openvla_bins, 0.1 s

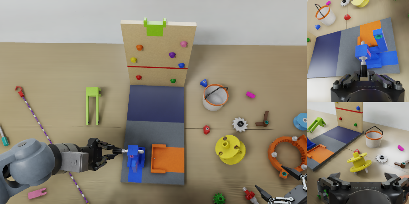R 339 217 757, -44 -36 82, 85 -46 25, 103. L -120 159 825, 52 8 85, -3 100 -7, 18. Camera 913, 0 -45 -90

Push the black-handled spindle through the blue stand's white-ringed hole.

128 128 128 128 128 128 255 129 128 128 128 128 128 0
